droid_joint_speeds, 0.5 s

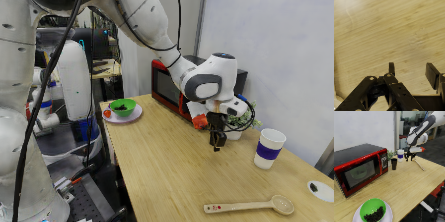R joints 0 19 -20 -120 10 144 10, 565 -204 130, 6 -3 -100, 62 78 1, 51. Camera 56 -472 596, 59 63 -50, 74 -68 1

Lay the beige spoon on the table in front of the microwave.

[-0.16, 0.12, -0.02, 0.07, 0.06, 0.02, -0.14, 0.43]
